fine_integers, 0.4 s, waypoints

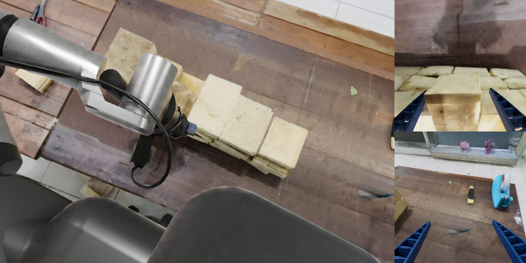R 341 -418 247, 77 30 -57, 36 -93 0, 101. L 276 196 138, 9 1 -100, -8 100 0, 94. Camera 123 33 885, 22 12 -97, 46 -89 0
34081,-41787,24663,-25930,-4906,-13643,10100,27587,19585,13800,-1235,30506,61,9439

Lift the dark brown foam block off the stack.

34081,-41787,24663,-25930,-4906,-13643,10100,27473,19538,12605,-1174,30551,56,5090
